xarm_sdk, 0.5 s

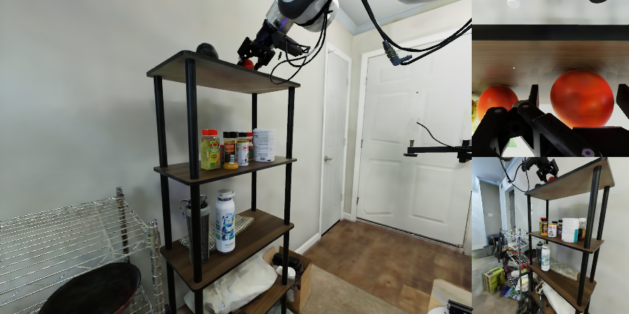R 682 23 720, 78 3 -62, -4 100 0, 80. Camera 128 552 504, 75 -64 -16, -65 -76 0
arm.set_servo_cartesian([681.7, 23.4, 719.6, -179.6, 51.4, -177.5])
arm.set_gripper_position(775)

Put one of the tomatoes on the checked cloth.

arm.set_servo_cartesian([686.1, 24.6, 719.2, -180.2, 51.9, -178.1])
arm.set_gripper_position(779)
